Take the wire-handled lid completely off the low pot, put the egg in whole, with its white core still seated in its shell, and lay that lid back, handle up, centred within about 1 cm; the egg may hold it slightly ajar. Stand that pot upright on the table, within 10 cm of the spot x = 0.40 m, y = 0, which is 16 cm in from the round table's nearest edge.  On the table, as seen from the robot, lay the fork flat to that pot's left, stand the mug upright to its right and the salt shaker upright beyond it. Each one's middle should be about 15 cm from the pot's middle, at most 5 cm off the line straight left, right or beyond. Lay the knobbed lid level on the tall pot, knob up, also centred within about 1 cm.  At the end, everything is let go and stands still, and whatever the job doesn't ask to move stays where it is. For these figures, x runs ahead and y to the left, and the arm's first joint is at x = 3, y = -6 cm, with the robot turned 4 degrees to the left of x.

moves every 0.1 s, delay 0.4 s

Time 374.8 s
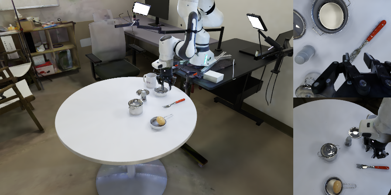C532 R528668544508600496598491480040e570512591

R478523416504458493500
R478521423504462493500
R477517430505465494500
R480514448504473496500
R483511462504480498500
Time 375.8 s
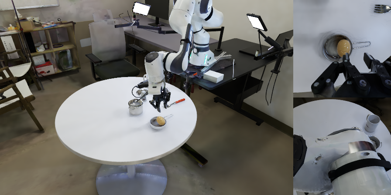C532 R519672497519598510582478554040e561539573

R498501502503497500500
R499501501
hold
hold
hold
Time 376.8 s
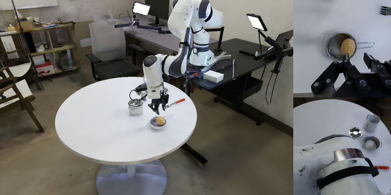C532 R517674496519597514579477557040e559544572

R499512500500509500520
R500526500499510500517
R500538498499509500507
R501542495498508500500
R501541493498506500500
R501531491497505500500
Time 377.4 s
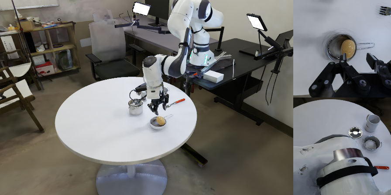C532 R517677498519597514581476553060e559547571

R500521490497505500500
R499511490497505500500
R499504490497505500500
R500501491497504500500
R501501492497504500500
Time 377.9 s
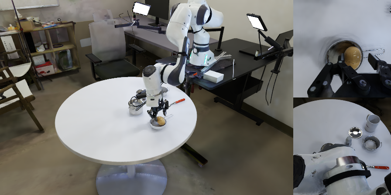C532 R517689499520597515582475551060e557553570

R502502493498504500500
R501502495498504500500
R501502497
R500502498
hold
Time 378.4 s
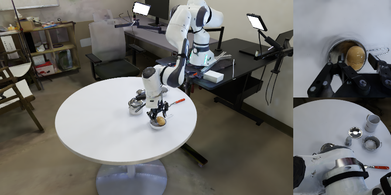C532 R517689497520597513583476550060e557555569

hold
hold
hold
hold
R500499501500499501460
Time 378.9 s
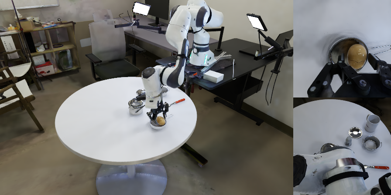C532 R517690496521597511584477548060e557556569

R500499501500499501460
R500499502501499501460
R500499502501500500460
R500499503501500500460
R500499503501500500460
R500499503501500500460
R500499503
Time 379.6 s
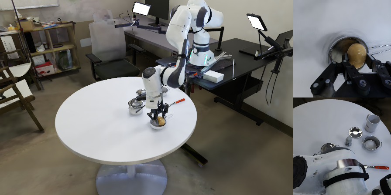C532 R517690495520597511584477549044e558556569

R500499503
R500499502
R501499502
R501499502
R501499502
R501495502
R501491501
R501478505500501500490
R502465508499503500490
R504450524499508501490
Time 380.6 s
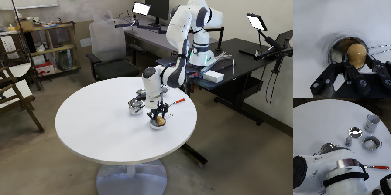C532 R517690496520597512584477548044e558555569

R506440538498513502490
R509446559497520504490
R513456575496525505490
R517472588497528506490
R519484593497529507490
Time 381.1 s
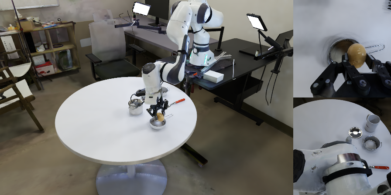C532 R516681500519597511587478543044e559546572

R519498594497530507490
R519507591497530508490
R516509589498530508490
R513506587499530508490
R511499584499530508490
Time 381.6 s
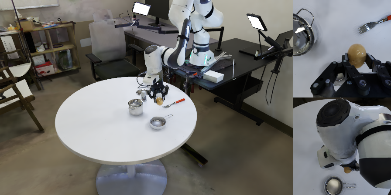C532 R518674532514599503599486507044e563523583

R509492582499530508490
R508488572499527507490
R507487563499524507490
R504487543499517506490
R502488527498512505490
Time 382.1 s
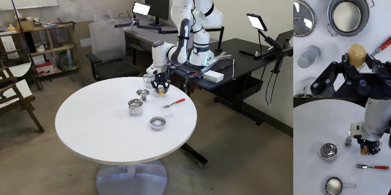C532 R522679567506600501595495468044e563516591

R500489510498507504490
R498490500497504503490
R497491495497502503490
R496492493498501503490
R495493494498500503490
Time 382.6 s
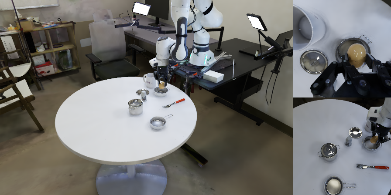C532 R525678583502600502587499451044e561512597

R495493494498500502490e500496507
R496494494
R498495496
R498497499
hold
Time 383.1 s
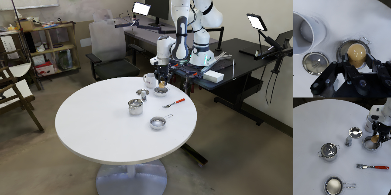C532 R524677583501600501586500449044e561511599

hold
R500502501
hold
hold
hold
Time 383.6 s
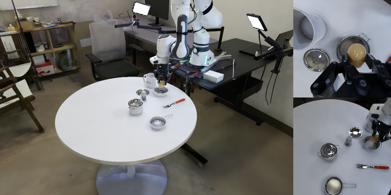C532 R524676582500600500586500449044e561510600

hold
R499507499
R498513499
R498525499
R497536500
R497540500
R496541500
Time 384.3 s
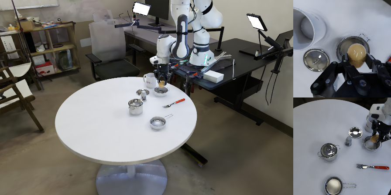C532 R524676582500600500586500449044e559511600

R495534499
R495527498
R495519498
R495512498
R495509499
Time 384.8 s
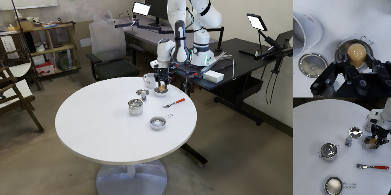C532 R525685582500600500585500448044e552517599

R496507499
R496506500
R497507500
R497506501
R498505501
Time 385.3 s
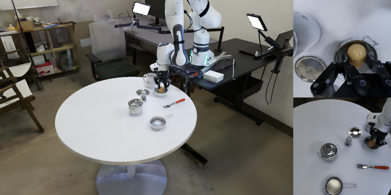C532 R524688582500600500585500447044e549522597

R499503501
hold
hold
hold
R500500501500501501514
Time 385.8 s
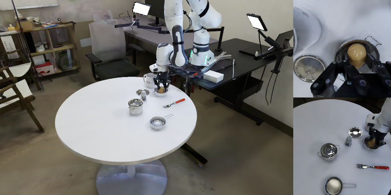C532 R524690582501600500586499450044e548523597

R500500501500501501508
R500500500500500500508
hold
hold
hold
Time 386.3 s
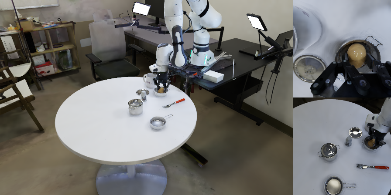C532 R523690582500600500586500450050e548523597

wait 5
R501494500
R501488500
R496472501500505500500
R490456502500510500500
R474444504500523500500
R463436505500535500500
R451457506499549500500
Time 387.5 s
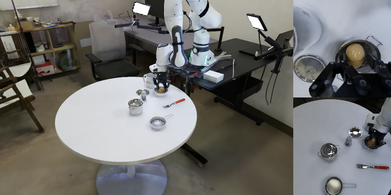C532 R522688582500600500585500448052e551520597

R443483505499557500500
R441503507500558500500
R439515511501556499500
R450516509503544499500
R462514506503533500500
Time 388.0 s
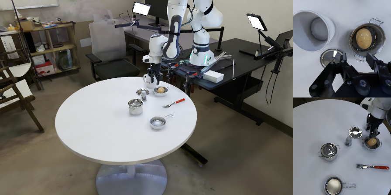C532 R507673583500600499557499418052e560513597

R478510502503520500500
R489507499502512500500
R496504499502507500500
R498502501502505500500
R499501502502504500500
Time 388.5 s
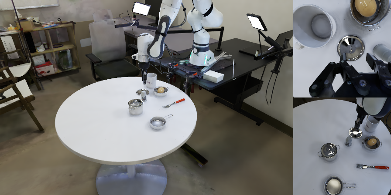C532 R490675587500600498509498400052e556518594

R499501502502504500500
R499501502502503500500
R499502501
R500502501
R500501501
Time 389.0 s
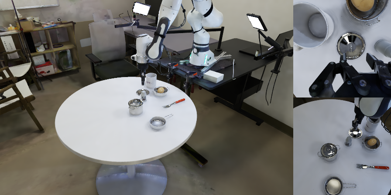C532 R489676586500600499504499400052e556520592

hold
hold
hold
hold
hold
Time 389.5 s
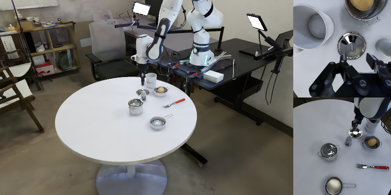C532 R489677586500600500502500400052e556520591

R500506501500495500476
R500513501500491500476
R500526501499490500479
R498538501499491500489
R496541502499494501500
R494541502499496502500
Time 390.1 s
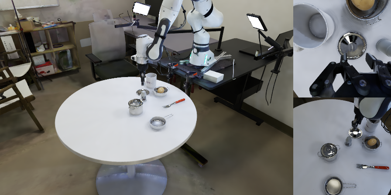C532 R489677586500600501505501400039e555522591

R494532500499497502500
R494524498499498502500
R494513497499499502500
R495507497498499503500
R496503497498499503500
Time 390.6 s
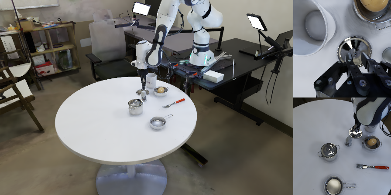C532 R490690587502600502512501401028e549529590

R497501498498499503500
R498501499498499502500
R498501500
R498501500
hold
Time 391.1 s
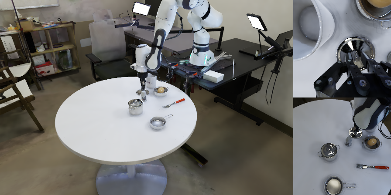C532 R490692587502600502512501401028e547532589

hold
hold
hold
hold
hold
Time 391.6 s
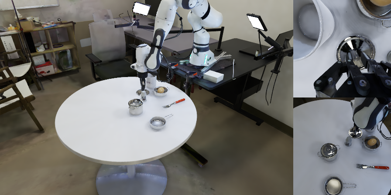C532 R489693587500600500512500401028e546532589

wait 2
R500500500500500500472
R500500500500500500472
R500500500500500500475
R500500500500500500486
hold
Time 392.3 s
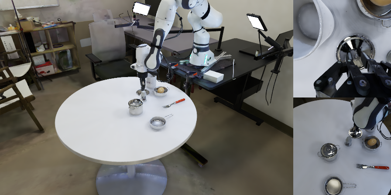C532 R489693587500600500513500401025e546532590

R501501501
R501501501
R501501500
hold
hold
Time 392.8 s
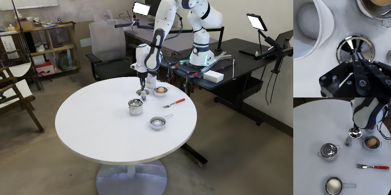C532 R489693586500600500513500401002e547532590

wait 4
R501494500
R501488500
R501479501
R501471501
R502471500
R505475499
R507480500
R508485501
R507487502
R507488502
R505488501
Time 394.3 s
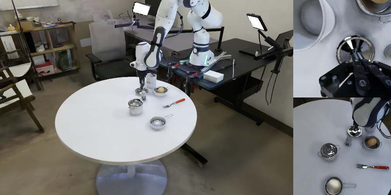C532 R487688586498600500513500401002e548529590

R504491500
R502494500
R501498500
hold
R499503500
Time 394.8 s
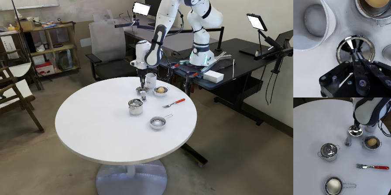C532 R489686587500600500513500401002e550527590

R499503500
R498503500
R498503500
R498503500
R498503500
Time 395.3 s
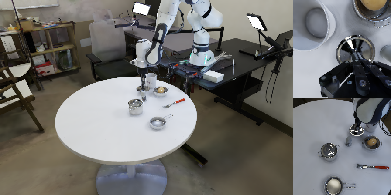C532 R490685587501600500513500401002e551526591

R498503500
R498503500
R498503500
R498502499
R497501499
R498501499
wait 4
R501495499
